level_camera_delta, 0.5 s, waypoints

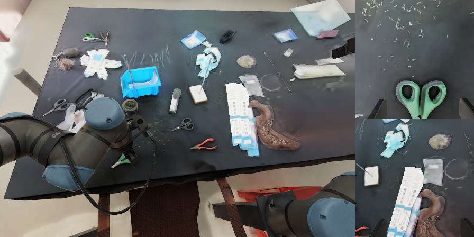R 442 227 324, -9 88 47, 98 1 18, 88. L -141 611 171, 0 100 0, 64 0 -77, 88. Camera 656, 7 88 47, 100 -8 0

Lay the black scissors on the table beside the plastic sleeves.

L654482621500518500500
